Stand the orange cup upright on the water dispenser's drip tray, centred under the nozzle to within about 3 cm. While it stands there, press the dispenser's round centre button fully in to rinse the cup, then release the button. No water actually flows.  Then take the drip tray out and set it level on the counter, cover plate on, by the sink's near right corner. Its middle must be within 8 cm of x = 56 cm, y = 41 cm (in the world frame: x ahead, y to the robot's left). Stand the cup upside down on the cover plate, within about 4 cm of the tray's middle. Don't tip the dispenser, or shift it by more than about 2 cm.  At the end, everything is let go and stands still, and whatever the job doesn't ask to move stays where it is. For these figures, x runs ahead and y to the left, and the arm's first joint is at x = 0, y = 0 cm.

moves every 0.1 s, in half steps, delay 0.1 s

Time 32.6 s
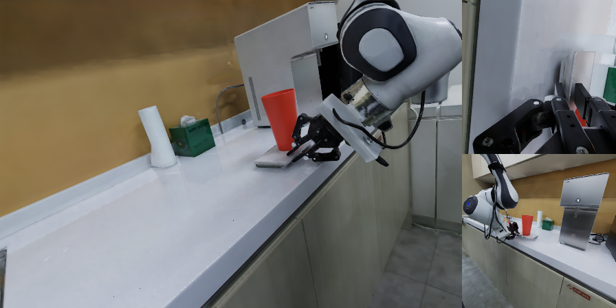C518 R526555391429555543454417530014e598420317

R459498419502482498490
R456498415502480498490
R454496416502480498490
R459496423502480498490
R457496419501480496490
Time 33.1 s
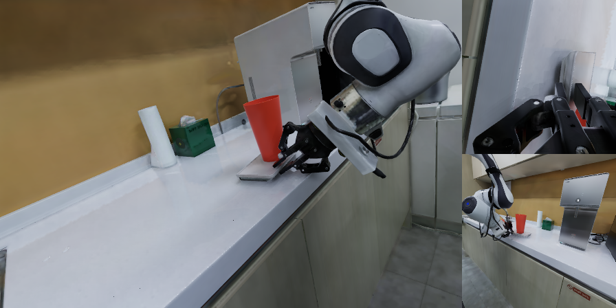C518 R515556379424555535451416524014e596420315

R453496420501480496490
R456496427501482496490
R452496426504482497490
R450496427504480497490
R454498436504482497490
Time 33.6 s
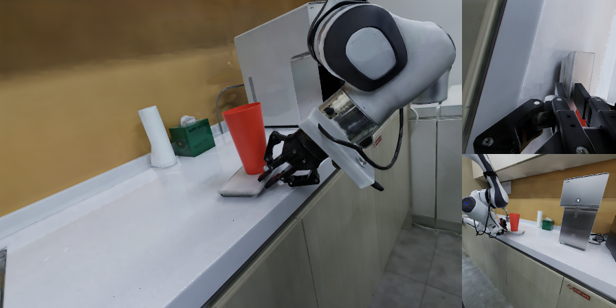C518 R504555365420555526448416519013e594420313

R450500435503482495490
R446502436503480495490
R447502442503482495490
R444502438504482497490
R442502436504482497490
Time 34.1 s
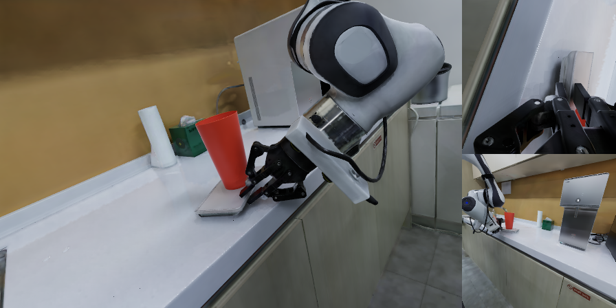C518 R494555353418555517447416512013e591421311

R447504442504482497490
R445502440504482497490
R442502438503480495490
R447502443503482495490
R443502440504480497490
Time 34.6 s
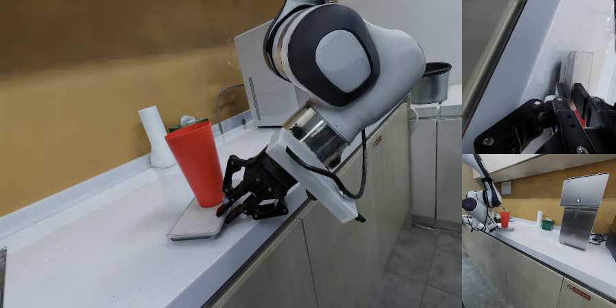C518 R484555342417555508446416507012e587422311

R440504437504480497490
R445504444504480497490
R443504440504480497490
R445504444504480497490
R450504447504480497490
